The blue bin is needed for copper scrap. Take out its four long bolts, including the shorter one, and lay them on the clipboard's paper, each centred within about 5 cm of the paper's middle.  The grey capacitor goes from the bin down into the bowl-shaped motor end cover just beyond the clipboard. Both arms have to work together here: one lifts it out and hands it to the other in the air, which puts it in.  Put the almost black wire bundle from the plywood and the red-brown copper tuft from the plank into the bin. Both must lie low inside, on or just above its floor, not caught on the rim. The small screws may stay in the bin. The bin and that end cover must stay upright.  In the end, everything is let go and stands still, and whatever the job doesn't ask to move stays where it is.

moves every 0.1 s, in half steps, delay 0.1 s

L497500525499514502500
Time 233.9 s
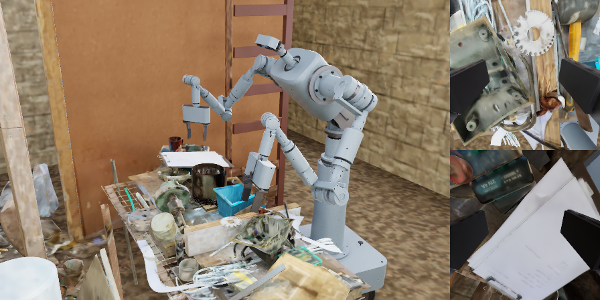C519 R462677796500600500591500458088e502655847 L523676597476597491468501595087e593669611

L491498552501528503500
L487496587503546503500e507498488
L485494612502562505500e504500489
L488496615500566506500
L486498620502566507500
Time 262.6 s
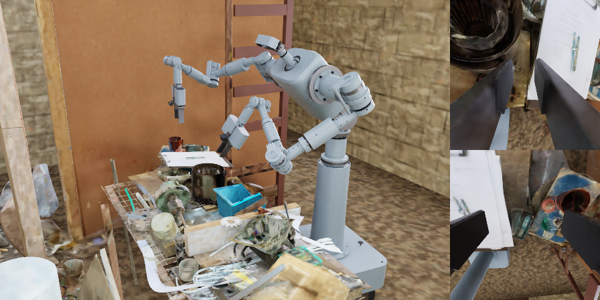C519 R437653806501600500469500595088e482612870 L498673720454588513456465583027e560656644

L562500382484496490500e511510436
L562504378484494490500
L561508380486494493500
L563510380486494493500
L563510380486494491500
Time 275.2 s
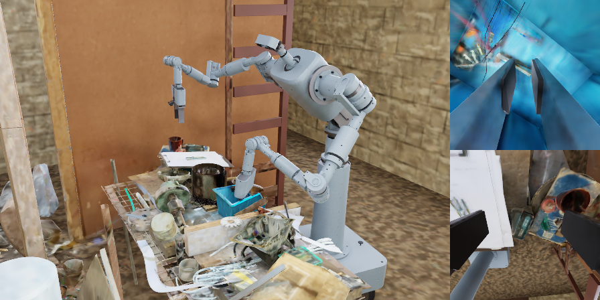C519 R437653806501600500469500595088e482612870 L517716661487599503534501594019e589665604

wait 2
L500504500
L500506500
L502504501500500500492
L502502501500500500492e507508509
L502502501500500500495e507508509
hold
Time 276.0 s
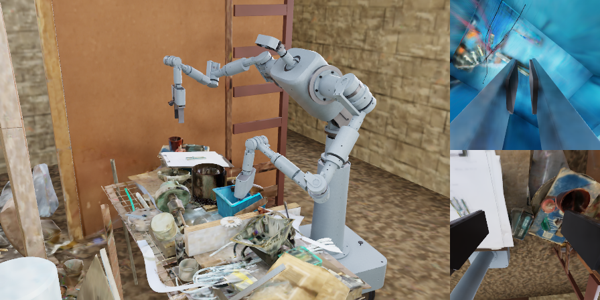C519 R437653806501600500469500595088e482612870 L517716661487599503534502594013e589666605

hold
hold
L500502500500500500495
hold
hold
hold
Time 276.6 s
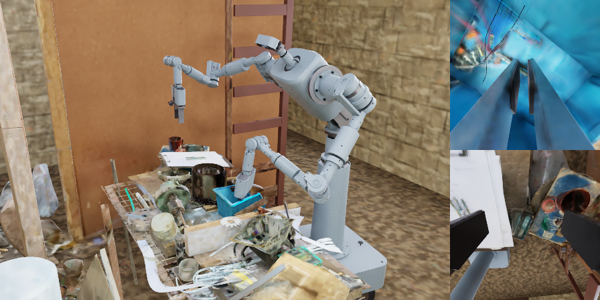C519 R437653806501600500469500595088e482612870 L517716662487599503534501594008e589666606

hold
hold
L500502500500500500492
L501502498500500500492
L503502499
L502496501
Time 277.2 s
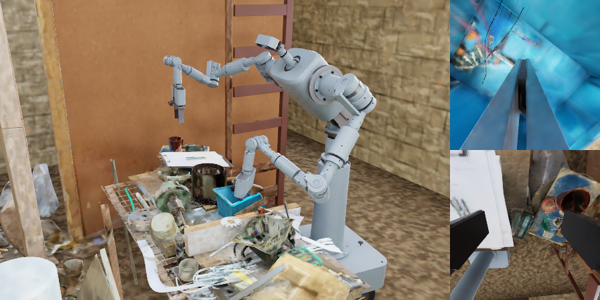C519 R437653806501600500469500595088e482612870 L517716662486599504534501594000e589666606

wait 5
L500480500
L502460501
L499430502
L497404501
L495398502e455488528
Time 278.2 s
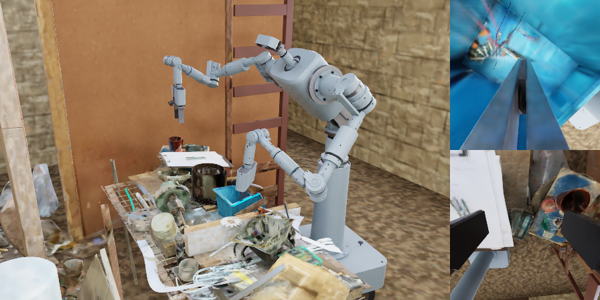C519 R437653806501600500469500595088e482612870 L519703661488599503534502594000e585664607

L495400502e455488535
L494424504502500501540
L495448502500500500540
L497474501500500500540
L497492501502500501526
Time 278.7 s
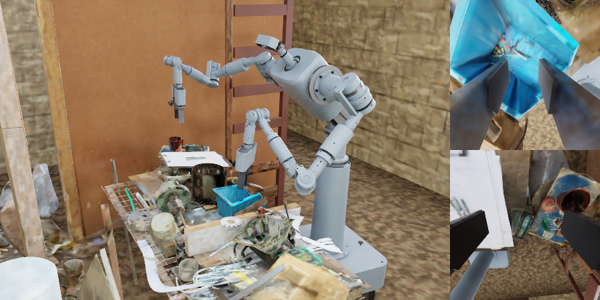C519 R437653806501600500469500595088e482612870 L518685661488599503534502594051e576662612

L499500502500500500511
hold
hold
hold
hold
L491506488501496492482
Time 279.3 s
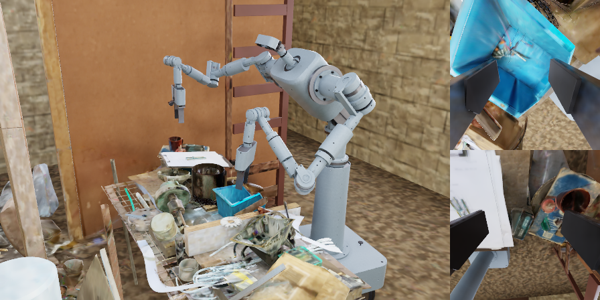C519 R437653806501600500469500595088e482612870 L518685661488599503534501594062e575661612

L483514477502494482482
L487550483500496487495
L496584494
L503602497
L503610497
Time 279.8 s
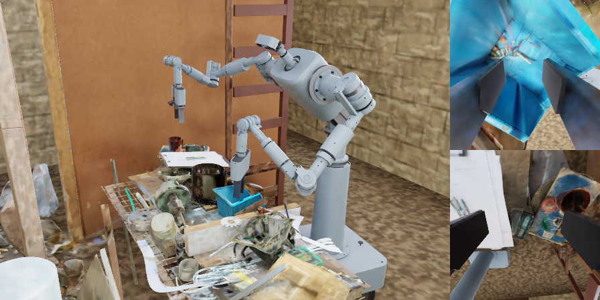C519 R437653806501600500469500595088e482612870 L515700659495600504531498595046e578662610

L505584498
L507554498
L503536499
L503528499e514510507
L502516501500500500485e510508508
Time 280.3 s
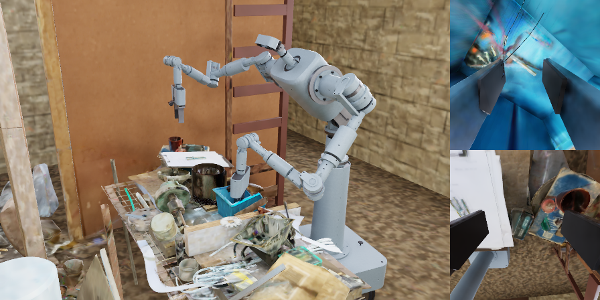C519 R437653806501600500469500595088e482612870 L515716658496600503531498595046e585666609

L502506501500500500485
L500500500500500500495
hold
hold
hold
L500500500500500500485
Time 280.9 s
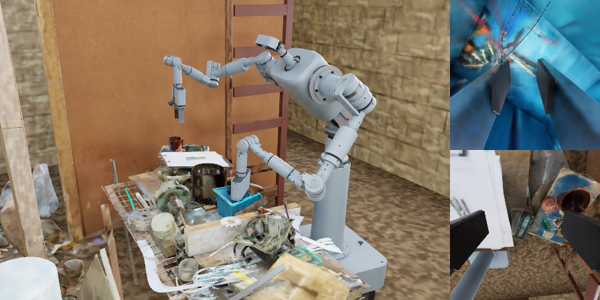C519 R437653806501600500469500595088e482612870 L516717658497600503531498595032e586666610

L500500500500500500485
L500500500500500500495
hold
hold
hold
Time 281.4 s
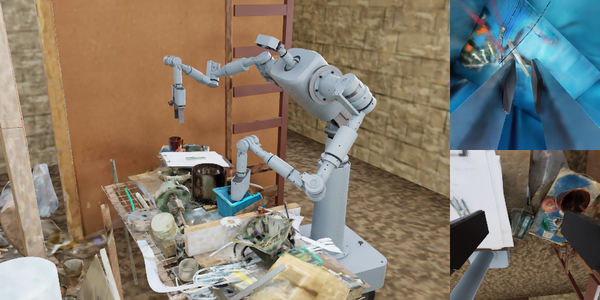C519 R437653806501600500469500595088e482612870 L516717658496600503531498595018e586666610

L500504500
L500506500
L500502500500500500492
L500500500500500500492
hold
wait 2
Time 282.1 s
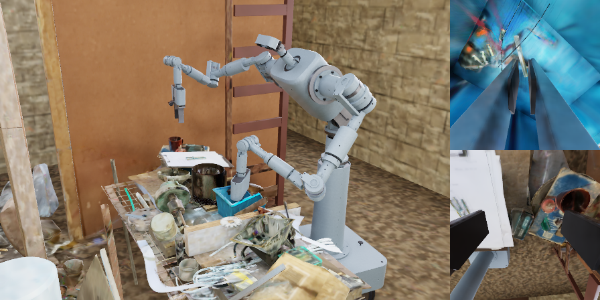C519 R437653806501600500469500595088e482612870 L515717658496600503531498595011e586666610

hold
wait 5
L500500500500502500489
L500500500500500500489
hold
hold
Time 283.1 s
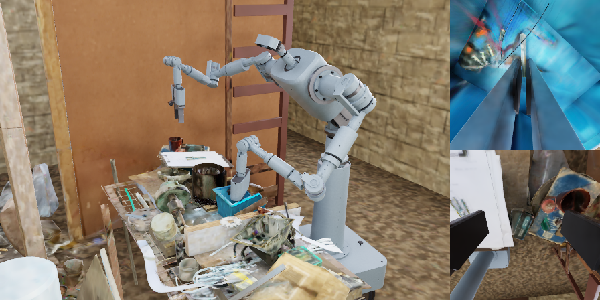C519 R437653806501600500469500595088e482612870 L515717658496600503532498595005e586666610

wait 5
L499474502500500500505
L499450504
L499414502508494503500
L504386500514486503500
L506376502519482505500
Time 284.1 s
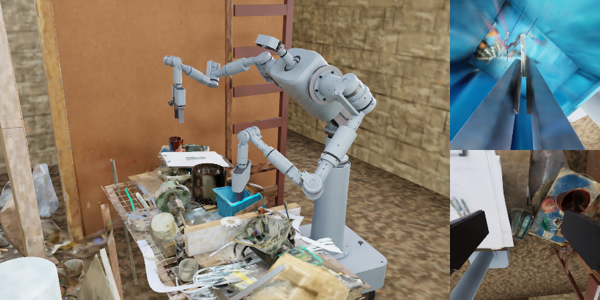C519 R437653806501600500469500595088e482612870 L517700658496600508526494596005e582665612

L506374507521480508500
L489400536521478508500
L469426567521478508500e465500572
L454454596519480505500e465502589
L443476613519480505500
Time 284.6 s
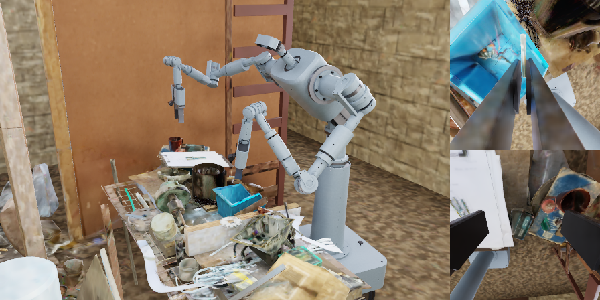C519 R437653806501600500469500595088e482612870 L511676671486596525506476597005e575664623

L444484618519482505500
L444486618519482505500
L444490618518482504500
L444494618518482504500
L444498618518482504500
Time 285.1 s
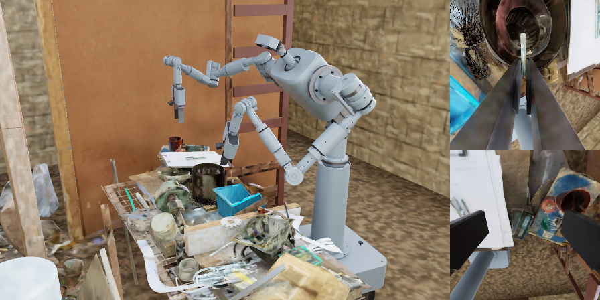C519 R437653806501600500469500595088e482612870 L496673700477590537492460591005e570663642

L445500616516484504500
L446506617516484504500
L444508618518484504500e481484534
L446512617516484502500e477480523
L444514612514484503500
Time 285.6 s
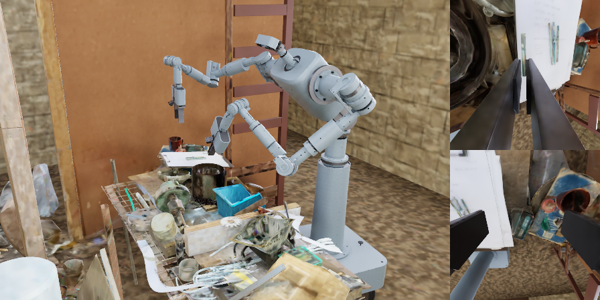C519 R437653806501600500469500595088e482612870 L479675735465581547477444579005e567659657

L449528609511488504500
L453544604510490502500e483478534
L469554574504494500500e478480509
L480556544
L488542521
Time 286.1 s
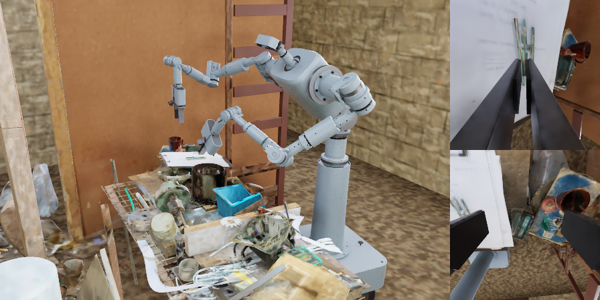C519 R437653806501600500469500595088e482612870 L467686758460577550472437573005e563654665

L498532506e490498481
L499516502500500500514e489498479
L497504497499500502507
hold
hold
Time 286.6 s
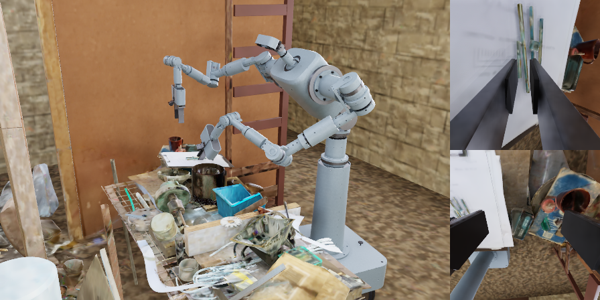C519 R437653806501600500469500595088e482612870 L467690759460577550472438573013e561654664

hold
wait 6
L505476493
L512450485
L516432457498494495500
L519422430494486487500e466478460
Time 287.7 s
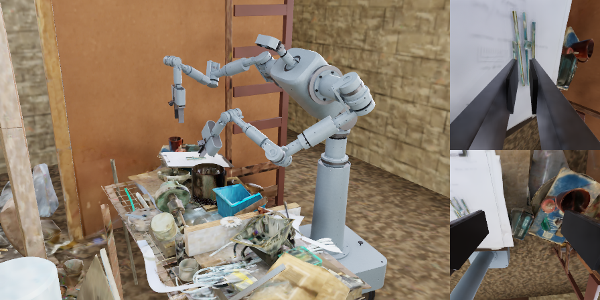C519 R437653806501600500469500595088e482612870 L470682754461578549470439573013e560652661

L515442401489474479500e461472456
L512468374484466473500
L512478370483462470500
L513482371483460470500
L515488371485462471500e468470460
